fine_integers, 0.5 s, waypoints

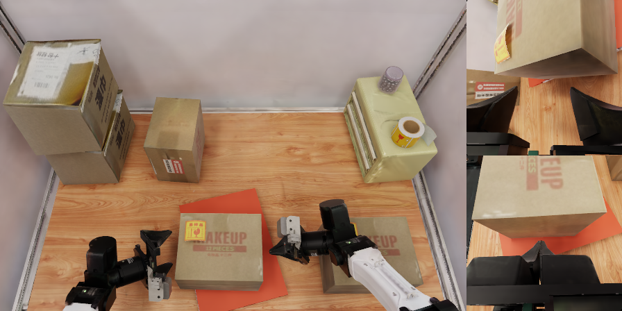R 240 -100 96, 3 92 -40, 100 -5 -3, 0. L 243 169 91, 40 -83 -40, -70 1 -72, 87. Camera -6 -5 1027, 49 1 -87, 0 -100 -1
24023,-10034,9647,-15566,-14575,-9888,0,24312,16934,9075,13475,-21405,16482,8678

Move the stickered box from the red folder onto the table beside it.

24193,-6969,10067,-15675,-14504,-9776,0,24222,14031,9417,13800,-21239,16495,8749
